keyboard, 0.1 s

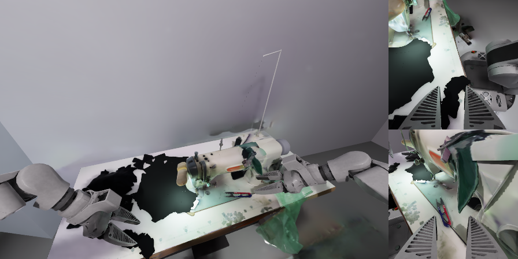R 288 588 455, -68 67 31, 41 -1 91, 71. L -208 589 261, 53 85 6, 11 0 -99, 56. Base. Camera 667, 0 54 84, 100 0 0

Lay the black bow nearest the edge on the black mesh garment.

R> a9 f12 s6 k1 l2 x1 L> d6 f12 s6 x21
